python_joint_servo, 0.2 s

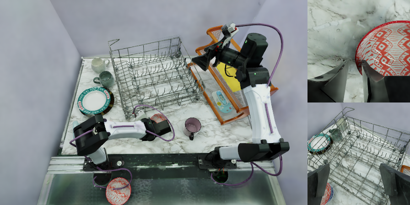R joints 3 78 96 -29 -43 -2, 361 -170 443, 68 73 -13, 72 -69 -9, 90. L joints -69 93 52 -40 -32 -104, 167 43 40, 55 7 -83, 52 -81 28, 26. Camera -166 43 956, 50 -1 -87, -2 -100 1
right.servo_j([0.052, 1.358, 1.677, -0.499, -0.753, -0.043])
right.gripper.move(0.090)
left.servo_j([-1.211, 1.630, 0.913, -0.701, -0.565, -1.817])
left.gripper.move(0.026)

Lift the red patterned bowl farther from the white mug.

left.servo_j([-1.211, 1.624, 0.917, -0.706, -0.561, -1.818])
left.gripper.move(0.000)
